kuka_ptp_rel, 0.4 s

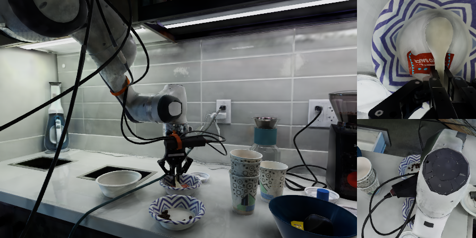R joints 13 35 9 -97 -8 131 -50, 630 241 25, 0 -1 -100, -98 21 0, 12. Camera 261 -408 323, 51 86 -9, 86 -51 -1

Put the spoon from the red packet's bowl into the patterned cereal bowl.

PTP_REL {A1 0.05, A2 -0.51, A3 0.01, A4 -0.23, A5 -0.09, A6 -0.05, A7 0.19}
GRIP(0.3)
